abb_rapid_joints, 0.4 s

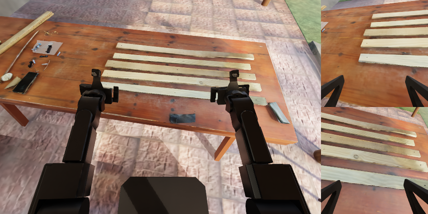R joints -6 8 1 -85 1 -1 33, 613 -265 153, 85 -9 -52, -1 -99 16, 99. L joints 6 -8 1 85 -1 0 -33, 613 275 154, 85 10 -52, 2 -99 -15, 99. Torso joints 0. Base. Camera 220 24 663, 50 0 -87, 0 -100 0
T_ROB_R: MoveAbsJ [-6.2,7.9,0.8,-85.4,1.1,-0.5,33.4], vmax, fine, tool0;
T_ROB_R: g_MoveTo 99.4;
T_ROB_L: MoveAbsJ [6.4,-8.3,0.6,85.1,-0.6,-0.4,-33.4], vmax, fine, tool0;
T_ROB_L: g_MoveTo 99.3;
Set_torso [0.0];
Set_base [0.0,0.0,0.0];

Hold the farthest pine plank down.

Set_base [19.1,-3.8,0.7];
